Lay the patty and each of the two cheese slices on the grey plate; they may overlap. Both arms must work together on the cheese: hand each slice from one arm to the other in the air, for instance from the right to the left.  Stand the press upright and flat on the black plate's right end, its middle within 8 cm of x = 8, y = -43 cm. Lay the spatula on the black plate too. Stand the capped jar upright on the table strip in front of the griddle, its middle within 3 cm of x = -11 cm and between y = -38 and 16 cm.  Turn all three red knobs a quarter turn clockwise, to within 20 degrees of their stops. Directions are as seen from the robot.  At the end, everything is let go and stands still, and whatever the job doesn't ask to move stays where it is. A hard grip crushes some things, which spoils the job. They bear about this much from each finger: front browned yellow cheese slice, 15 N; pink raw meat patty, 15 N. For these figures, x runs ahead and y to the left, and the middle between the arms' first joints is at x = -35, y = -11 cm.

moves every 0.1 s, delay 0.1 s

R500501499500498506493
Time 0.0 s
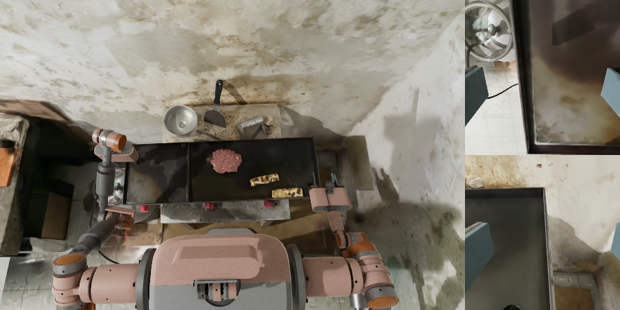C570 R593793333498536593600499503078e612768183 L383795346497600500600503502078e378774285

R498501500499496511492
R500503499496494520500
R500504498493492529500
R501504498486493530500
R501504498479495529500
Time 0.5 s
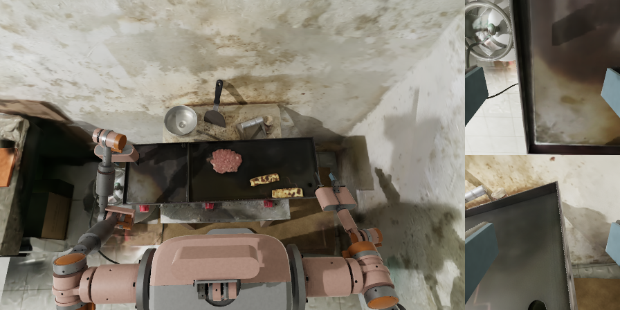C570 R594794332476540589593536509071e636760189 L383795346497600500600503502078e378774285

R500501498473499524500
R499499498469503521500
R497496499470506515500e508519543
R497495500471508511500
R495495500471511508500
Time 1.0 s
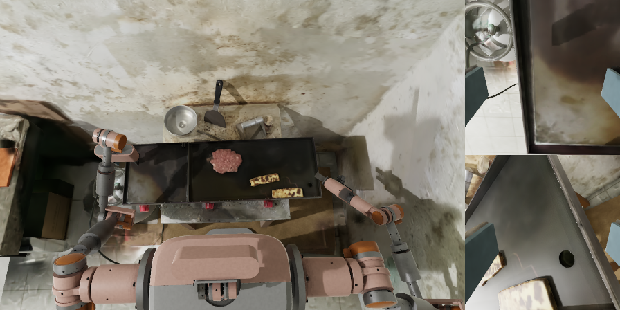C570 R593796329459569560570566472071e654756209 L383795346497600500600503502078e378774285

R494495499472513505500
R491495498473516502500
R488497497473518501500
R485498495475520499500
R484499493476523497500
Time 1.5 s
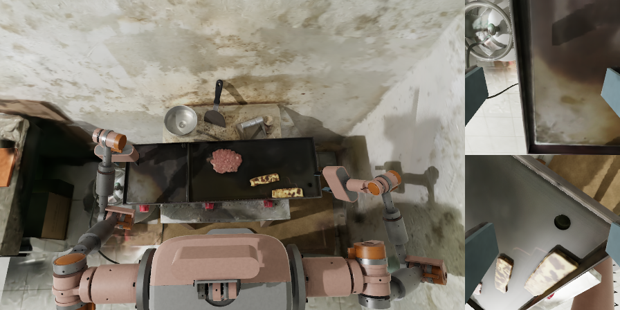C570 R590796326469591528546540421071e650766242 L383795346497600500600503502078e378774285

R482500491479525496500
R480500491482526494500
R484500493487518495500
R487500495492510497500
R494500498497505498500
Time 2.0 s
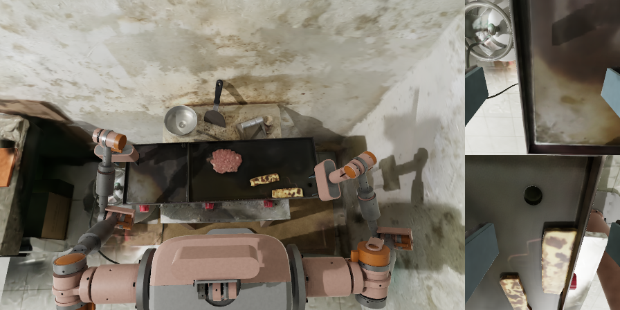C570 R583796320484599506508507401071e635774266 L383795346497600500600503502078e378774285

R497499501
R498500501
hold
hold
R498503502500494499461
R497507502501488497461
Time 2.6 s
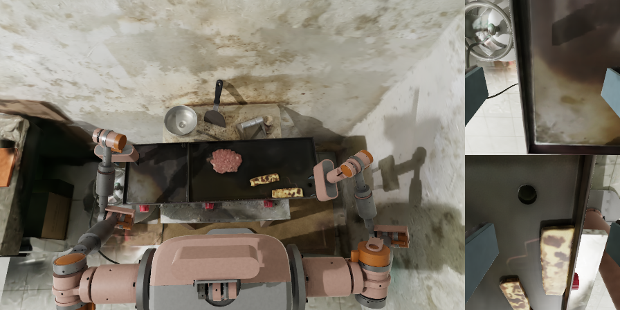C570 R581797320486599504507505400061e633774268 L383795346497600500600503502078e378774285

R495513503502479494482
R493518505502472492500
R493521504501471492500
R493520504502471492500
R495520504502480494500
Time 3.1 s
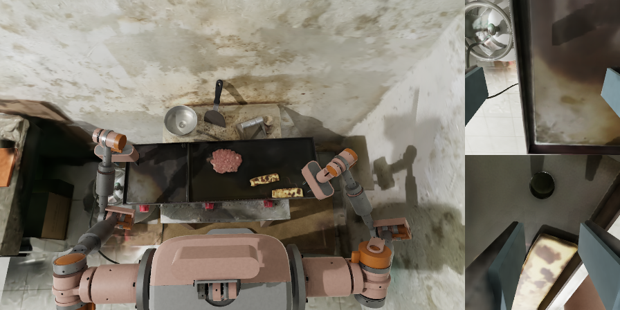C570 R578805322495600504550506414034e634772271 L383795346497600500600503502078e378774285

R497521503501490497500
R495517501500496499500
R491512500
R487506502
R485502504
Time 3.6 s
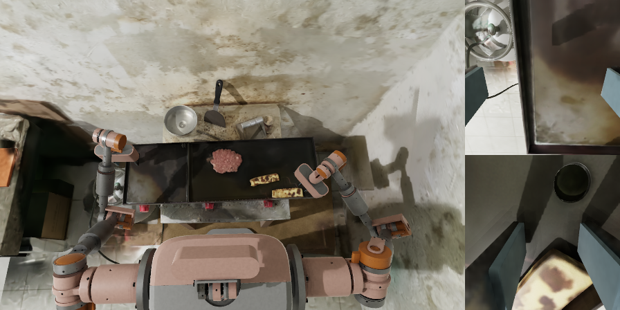C570 R575813324499600506562505422034e633773272 L383795346497600500600503502078e378774285

R485500505
R484499506
R484499506e482505510
R483500507e482505509
R483500506
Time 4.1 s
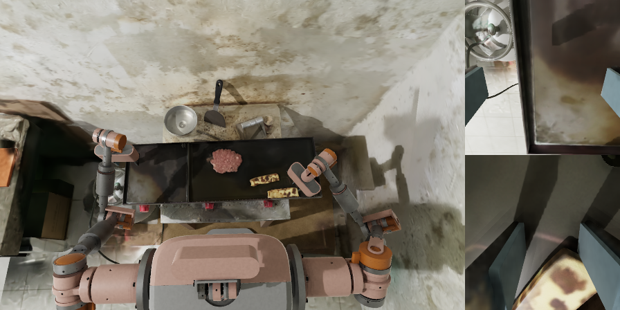C570 R569813325500600505562504422034e626775276 L383795346497600500600503502078e378774285

R484499506
R485500506
R487500505
R497496503500501500516
R507492501500501500516
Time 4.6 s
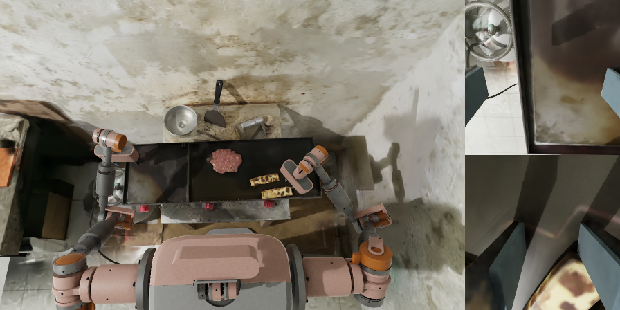C570 R561813328499600505562505422040e620776279 L383795346497600500600503502078e378774285

R511491496499511504500
R512490492498521507500
R513490489497525508500
R512491487496527509500
R510492491498521507500e496509479
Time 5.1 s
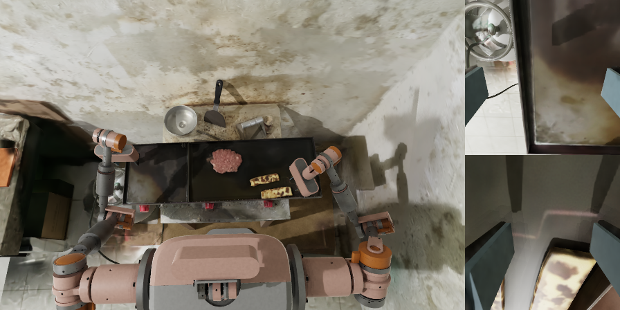C570 R567808325490599503534506406050e622777274 L383795346497600500600503502078e378774285

R507495494499514504500e495508485
R502498497499507502500
hold
hold
hold
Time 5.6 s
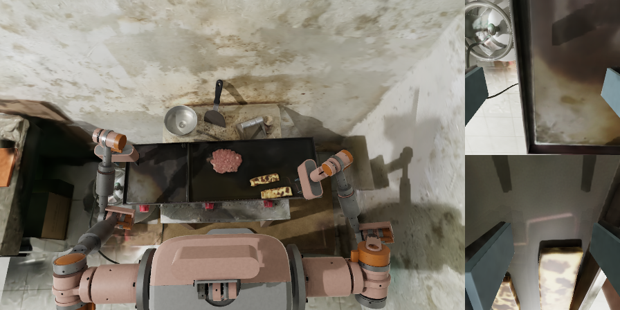C570 R570806323486599503516506402050e622779269 L383795346497600500600503502078e378774285

R498500501501494499482
R496500501501488497482
R493502502502480494495
R491503503503472493500
R490504503503471492500
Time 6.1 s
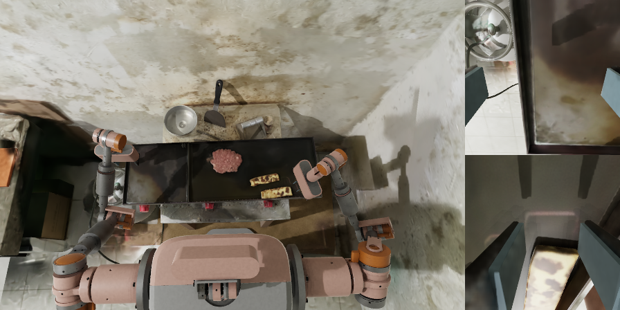C570 R567807323491600503539506408034e622778272 L383795346497600500600503502078e378774285

R490504504503472492500
R493511503502481495500
R497517502501491497500
R493513501500497498500
R488508500e487506499
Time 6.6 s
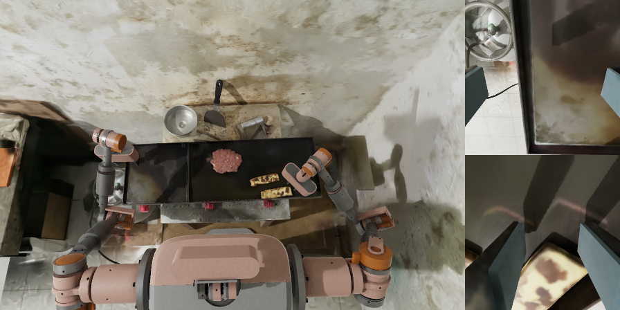C570 R563811324499600505569505428034e622776278 L383795346497600500600503502078e378774285

R485503501e485506501
R484501502
R484500504
R484500504
R485500504
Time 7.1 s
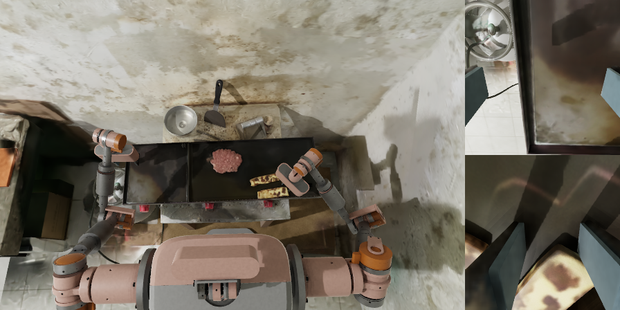C570 R557813325500600504569503428034e616778279 L383795346497600500600503502078e378774285

R487500504
R497496503500500501516
R507493501500502501516
R513491497499513504500
R513490494498523507500
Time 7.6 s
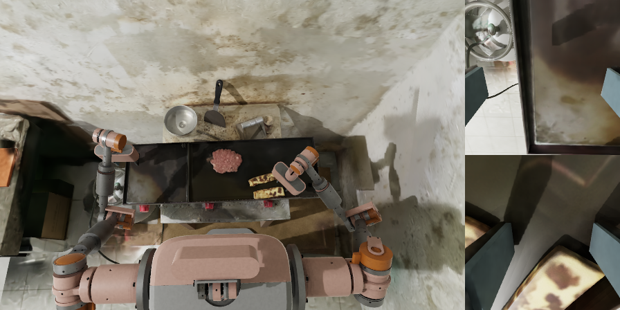C570 R554811326498600504566505425050e613778280 L383795346497600500600503502078e378774285

R513490492497527508500
R513490490496529508500
R510492493497522507500e493510480
R507495495498514505500e493508484
R503498497499508502500
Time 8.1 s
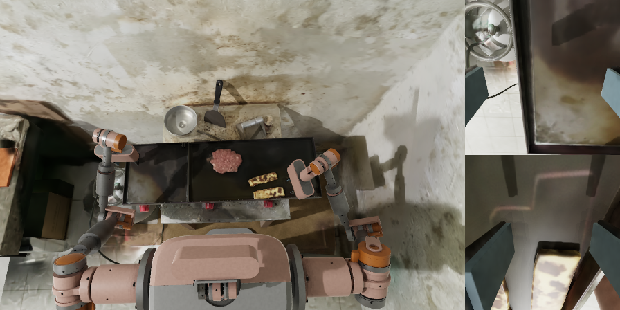C570 R561806323487599502526506404050e614781272 L383795346497600500600503502078e378774285

hold
hold
hold
hold
R504503501501489498509
R509506503501479495509
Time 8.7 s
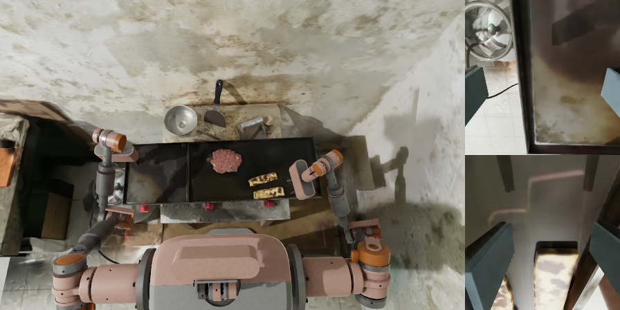C570 R562806322486599502525506403053e613782271 L383795346497600500600503502078e378774285

R504508503501474495512
R497508503501470496510
R493509501501471496512
R492510499502473496510
R490509497502480497500
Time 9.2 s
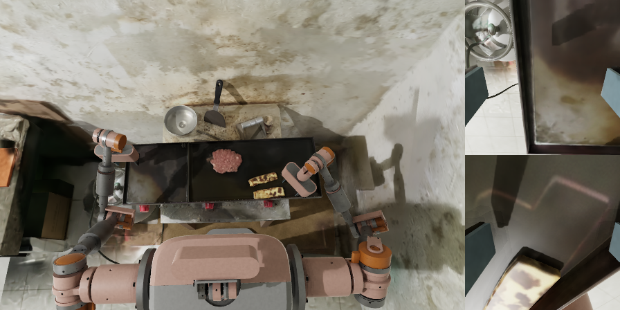C570 R561810322493600499565504425076e618779275 L383795346497600500600503502078e378774285

R488508496501487498500
R483505496501493499500e486505502
R479503496e480506502
R479501497
R480500498
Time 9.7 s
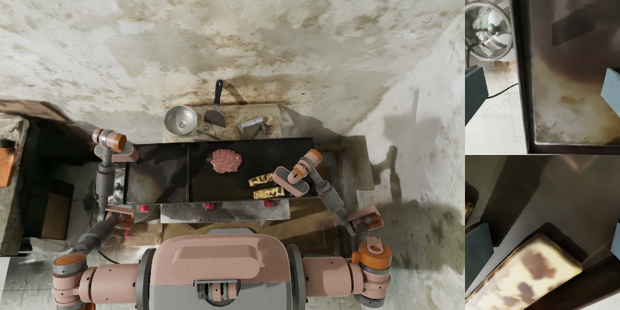C570 R554813322495600502581505441078e614779278 L383795346497600500600503502078e378774285

R483500499
R485500500
R490500503500505500500
R494500507500510500500
R498500507499515502488
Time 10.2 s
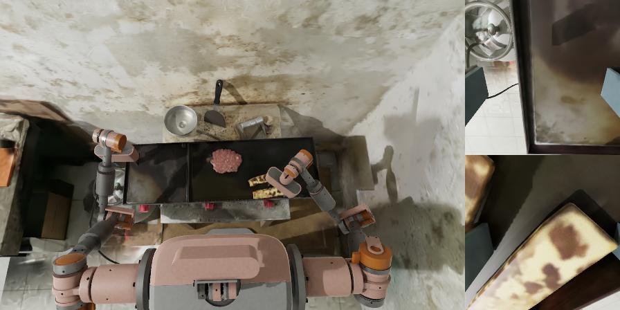C570 R547813321497600501578503437078e607780279 L383795346497600500600503502078e378774285

R500499507499519503488
R502499505498523504486
R503500503497526505488
R501500499498525506491e488510480
R499500497498523506493e487511477
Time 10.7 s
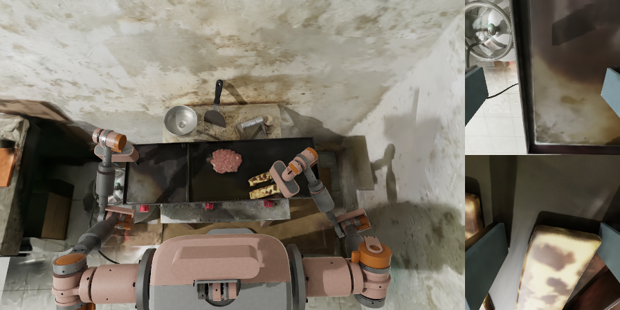C570 R547813324491600500550505413058e604782276 L383795346497600500600503502078e378774285

R498500497499513504500
hold
hold
hold
hold
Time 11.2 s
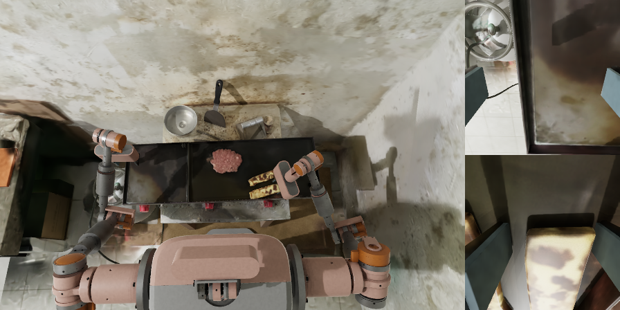C570 R547813323486599502530506405052e600785270 L383795346497600500600503502078e378774285

R491501496
R482501493500502500500
R478500493
R477500493
R485500496500500500495
R495500499500500500495
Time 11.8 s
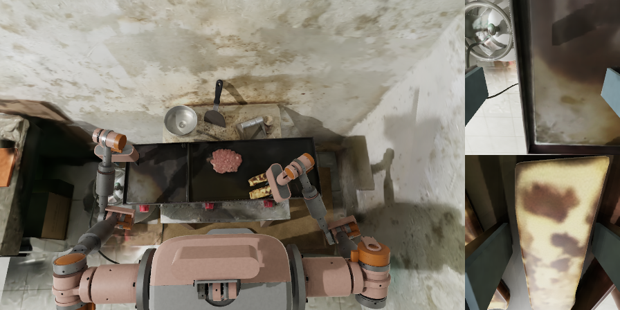C570 R539813320486599502528506404052e595786270 L383795346497600500600503502078e378774285

R500500500500500500495
R501500500500500500495
R500500500500500500495
R500500500500500500495
R500500500500499500495
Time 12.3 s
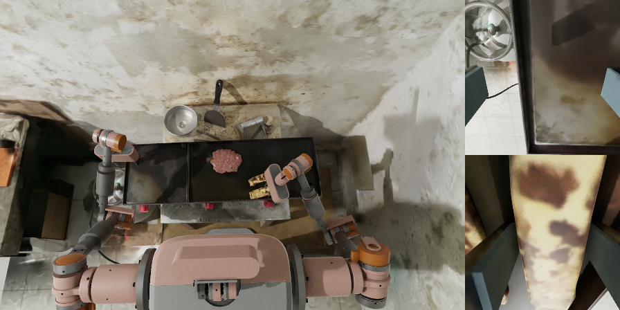C570 R537813320485599502528506404043e593786270 L383795346497600500600503502078e378774285

R500500500500500500495
hold
hold
hold
R500500501500500500508
hold
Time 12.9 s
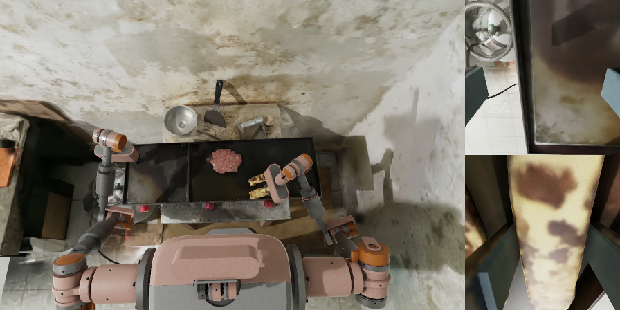C570 R537813320485599502528506404040e593786270 L383795346497600500600503502078e378774285

hold
hold
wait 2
R500491500 L508501501501495500472
R500481501 L516501502502490500472
R486468504499501501500 L536502504503481499491
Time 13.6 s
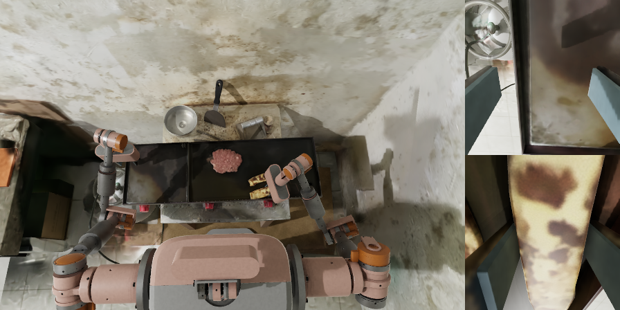C570 R537812319486599501528505404040e592785271 L385795346497600501600503507056e381774285

R473457509500503502500 L551503506504472499500
R456465521499505503500 L561502505504470497500
R445478532498507505500 L566500503503469495500e549500497
R442485536498509505500 L565497501500471493500e542495500
R441487536498509505500 L562494500499475492500
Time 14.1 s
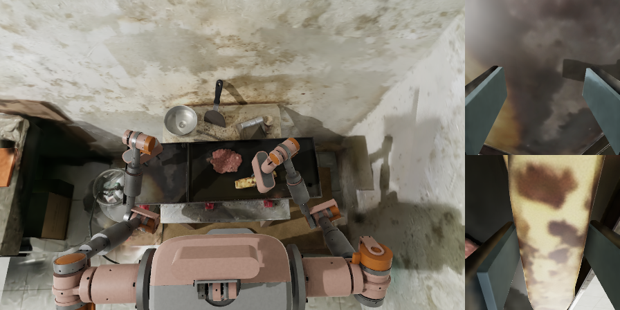C570 R521797327482598499520503402040e576779284 L409796349499600506584498555052e402776285

R443488535498508505500 L562490497496476491500
R446489533498507505500 L562486495494477490500e515488512
R461491524498505503500e486477523 L562482494493480491500e500487518
R475494515499503502500e498483520 L560481492492481491500
R490497508 L561480492492479493500
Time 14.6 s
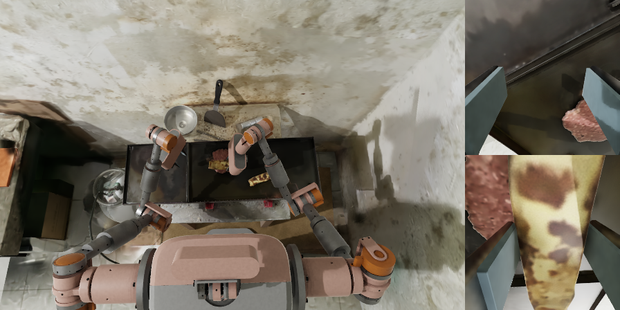C570 R492791344473596499504500400040e558767295 L444790348515599499543494590052e416770290

R498499502 L562480492493478494500e498484520
Re510497508 L558482493496480496500e497485519
Re513496510 L554484495499480498500
L539489497500486499500
L524493497500493499500e499491509
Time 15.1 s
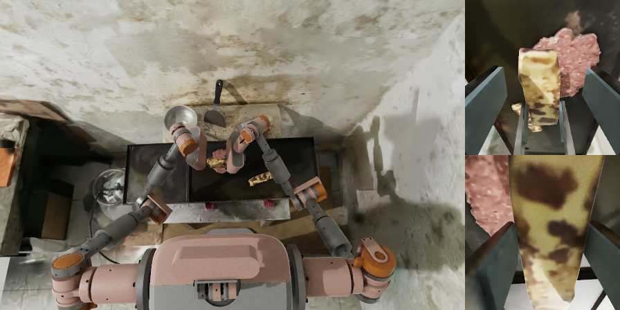C570 R491791345473596499503500400040e561764299 L472781346523597499503500600052e417763298

L511497499500496499500e496495506
Re508497507 L502500500
Re507497506
hold
hold
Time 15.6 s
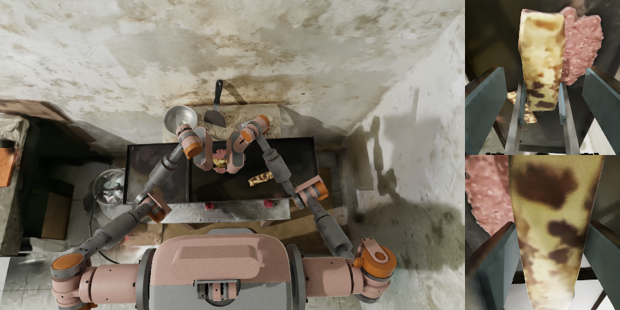C570 R491791345473596499504500400040e562764300 L478780345525597501496500600052e417761300

hold
L502507500
L504514499
L505519499500499500500
L505522499e488505499
L504519499e486502502
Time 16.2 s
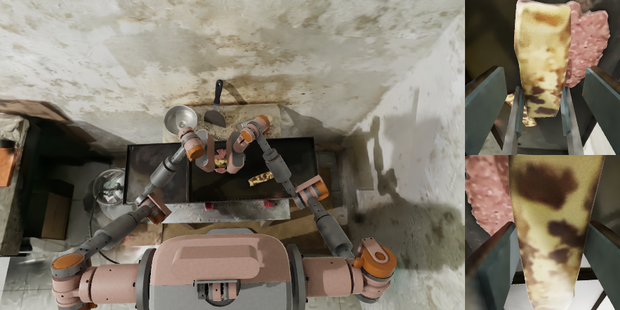C570 R491791345473596499504500400040e563764301 L481785345526597501496500600052e416763298

L502516500
L502509500500499501495
L500503499500499501495
L500500500500500500495e495498504
L500500500500500500495e495498504
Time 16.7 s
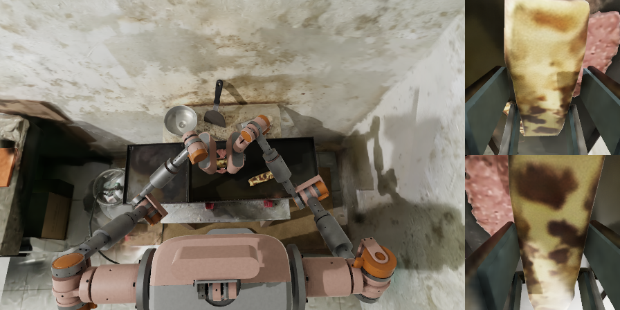C570 R491791345473596499504500400040e563764301 L482791345525597501495500600047e412764298

L499500500500500500495
L500500500500500500495
L500500500500500500495
L500500500500500500495
hold
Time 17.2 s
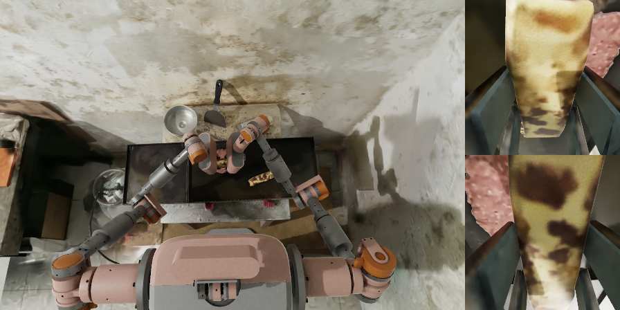C570 R491791345473596499504500400040e563764301 L482791345525597501495500600040e411764299

hold
R500500500500500500515
R500500501500501500515 L500500500500500500508
hold
hold
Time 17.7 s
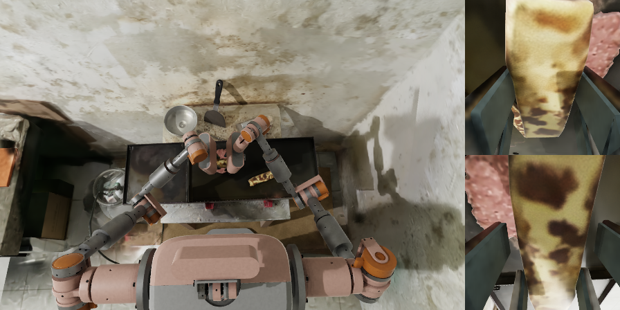C570 R491791345473596499503500400055e563764301 L482791345525597501495500600040e411764299

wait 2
R505493500 L490499500
R511485500 L481498500
R532490495502494498515 L461499504
R550497489503489495515e539507503 L444500508501500499500
R561507486503487494500e549512498 L436503514501500497500
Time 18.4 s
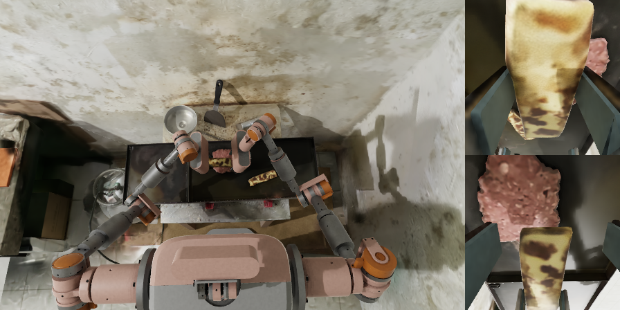C570 R497787345474597500507502400067e566763302 L474790345525597502496500600040e406765299

R566515485504485494500 L433505518501500497500
R564517484503487494500 L432506520501499497500
R560516484502489495500 L433506520501499497500
R544512488501492496500 L432506520501498497500
R528507493501496497500 L432505519501499497500e464500488
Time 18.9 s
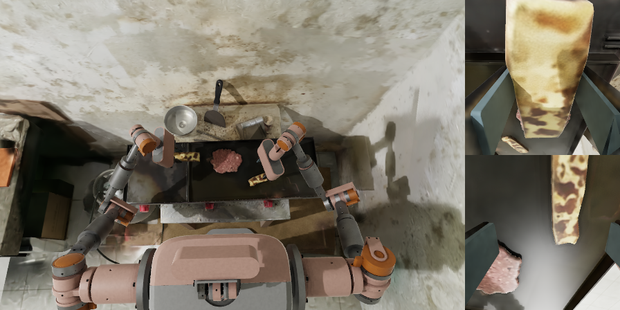C570 R531793337485599500533506406071e592770299 L436792353531595503497498600040e379768293

R512503497 L432505519501499497500e468498489
R504501499 L433505519501498497500
L436515517501499498500
L442524513501499498500
L461527506
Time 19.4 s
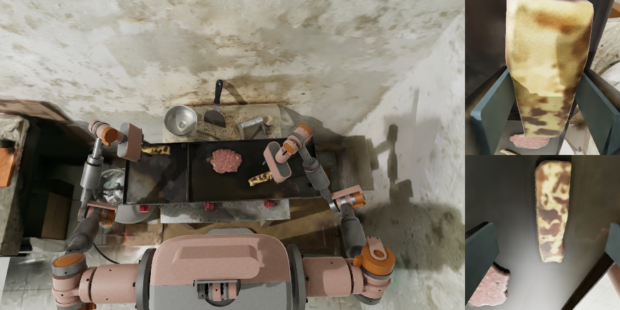C570 R536794336486599501536506407071e598771297 L405796361536593505498495600040e362766288

L477527501
L491522499e502507492
L497518499e506507495
L499509500499499500514
L499503500499500500511
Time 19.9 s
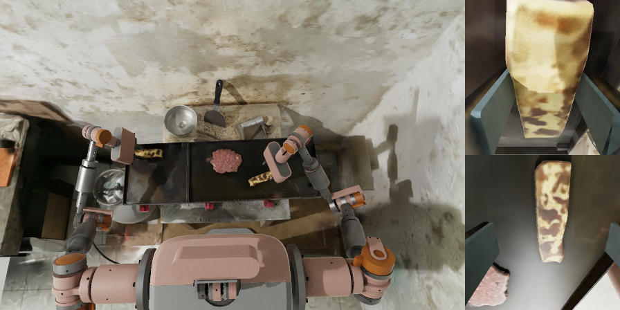C570 R536794336486599501536506407071e598771297 L394809362537593505497496600044e358768282

hold
hold
hold
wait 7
R500508500500499500478 L500493500
R501517500500499500478 L500486500
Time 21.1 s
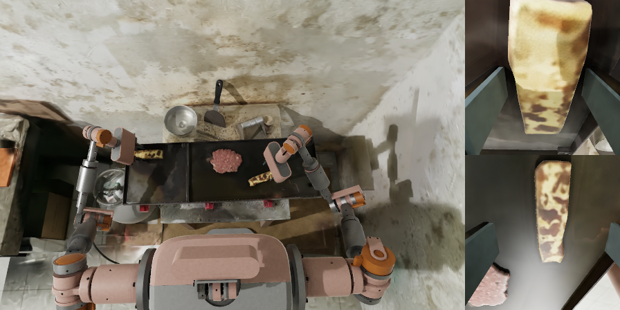C570 R536795336486599501536506407063e598771296 L394809362537593505497496600051e358768282

R501526499499500500492 L500474501
R501531499 L501464500
R501527499 L500470501
R501522499 L500480501
R501518499 L500490501
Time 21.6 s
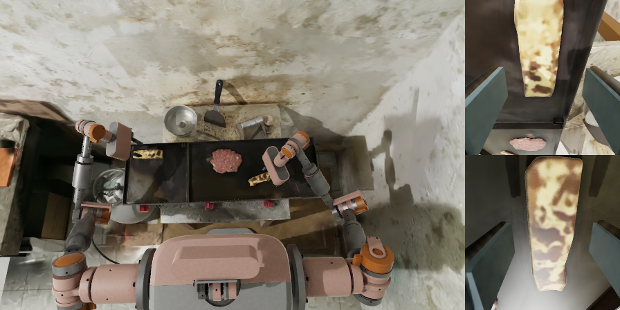C570 R536807336486599500537505407049e601775291 L394796363537593505497496600051e358765287

R501516499 L500497500
R500509500500500500482
R500503500500500500482
R500500500500500500494
hold
